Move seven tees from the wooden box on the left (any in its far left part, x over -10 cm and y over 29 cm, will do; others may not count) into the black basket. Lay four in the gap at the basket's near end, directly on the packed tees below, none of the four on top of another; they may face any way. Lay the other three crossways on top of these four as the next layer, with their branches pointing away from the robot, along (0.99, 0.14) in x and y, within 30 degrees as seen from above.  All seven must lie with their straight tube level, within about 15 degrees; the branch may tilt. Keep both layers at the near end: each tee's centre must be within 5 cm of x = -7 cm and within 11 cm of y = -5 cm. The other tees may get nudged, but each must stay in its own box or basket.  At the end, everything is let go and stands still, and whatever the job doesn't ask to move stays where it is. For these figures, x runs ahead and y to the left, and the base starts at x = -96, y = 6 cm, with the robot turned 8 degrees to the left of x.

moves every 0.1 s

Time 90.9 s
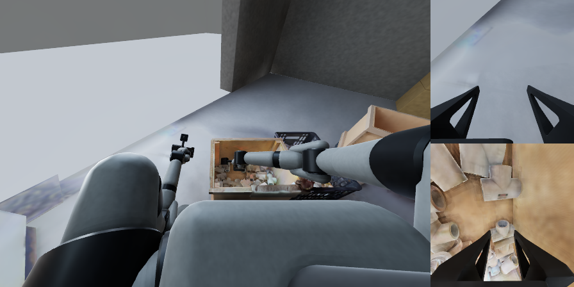C546 R537671362513593534510465593044e572569300 L445656386489565575598520497089e454604268

R504515506
R502516504
R500515501
R500513501
R501512501
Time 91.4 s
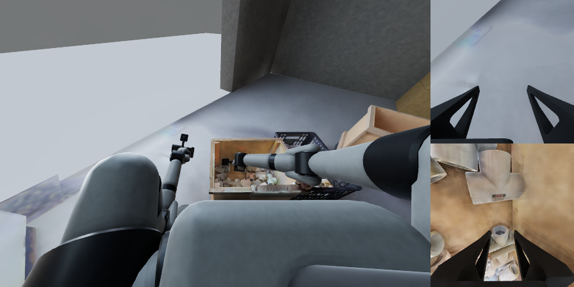C546 R539677365513593535510463593044e568573299 L445656386489565575598520497089e454604268

R500512500
R499511500
R499508498
R499504497
R500502498
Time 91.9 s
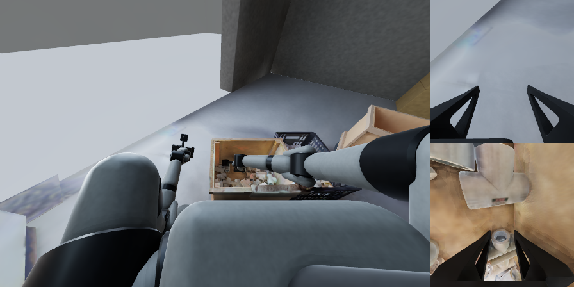C546 R538680366513593535510464593044e565574299 L445656386489565575598520497089e454604268

R501502498
R501502498498500500476
R501502498498500500476
R500502499499500500488
R500502499499500500489
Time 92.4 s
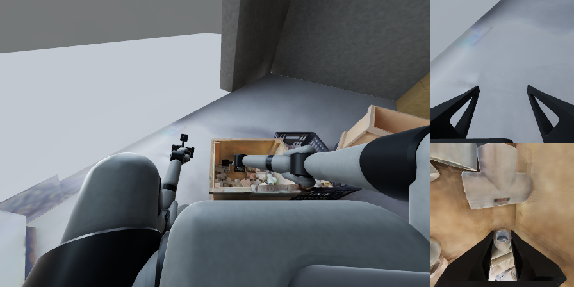C546 R538680365513593534510465593032e565574299 L445656386489565575598520497089e454604268

R501502499500500500489
R501501500500500500489
R502498498
R502495496
R503487496
